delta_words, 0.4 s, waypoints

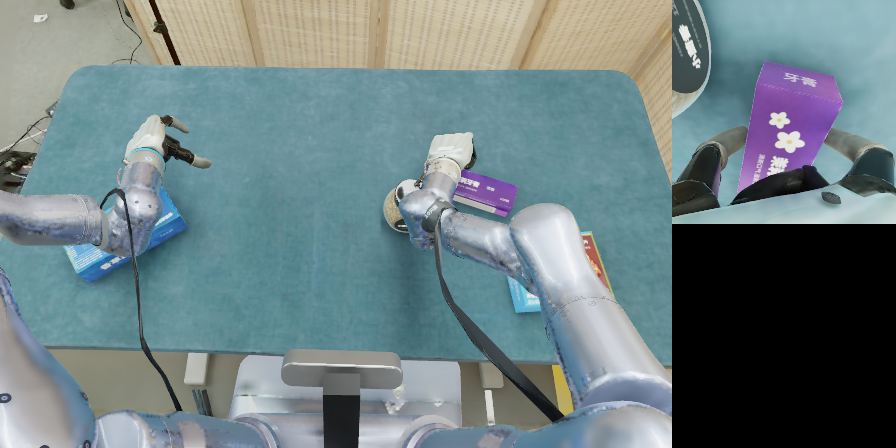R 222 817 529, 17 98 -6, 13 4 99, 57, tips 4 92 120, -9 140 136, -17 81 89, -32 82 77, -48 76 69. L -283 719 539, 70 57 43, -56 6 83, 88, tips 14 76 133, 27 154 141, 39 79 103, 47 79 80, 66 76 77. Camera 849, -1 89 46, 100 1 0

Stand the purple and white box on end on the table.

R left 7 up 24 away 5 tipaway 0 close 47t500500500 L right 0 open 8t500501499i500499500
